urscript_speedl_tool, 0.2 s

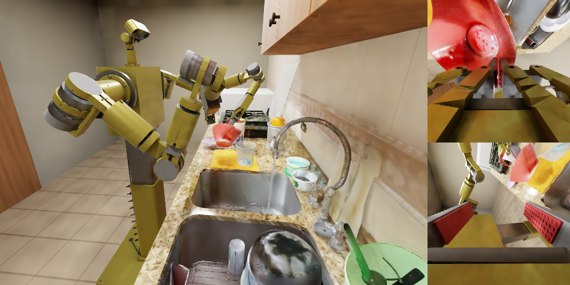R -38 163 853, -15 39 91, 26 90 -35, 81. L 82 296 1051, -52 66 -54, 31 -44 -84, 2. Camera 763, 0 34 94, 100 0 0

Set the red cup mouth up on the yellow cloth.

speedl(in_tool([0.000, 0.000, 0.000, 0.00, 0.00, 0.00]), a=5) # right
rq_move(0) # right
speedl(in_tool([0.132, -0.167, -0.011, 0.46, 0.47, -1.14]), a=5) # left
rq_move(255) # left
